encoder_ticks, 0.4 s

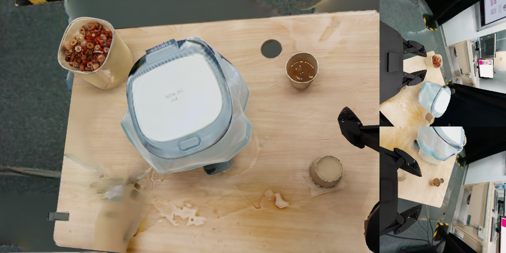R joints 24 -2 -21 -134 29 49 61, 344 -318 232, 62 25 -74, 38 -93 0, 92. L joints 39 2 55 -146 3 41 -71, 262 391 370, 75 -34 -57, -41 -91 0, 45. Camera 154 -194 887, 20 27 -94, 6 -96 -27
2324,2026,1815,527,2380,2609,2744,92,2493,2074,2675,386,2082,2515,1246,45

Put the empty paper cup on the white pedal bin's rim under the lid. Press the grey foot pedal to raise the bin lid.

2481,1968,1734,864,2116,2009,2701,92,2706,2051,2460,335,2079,2353,1423,0
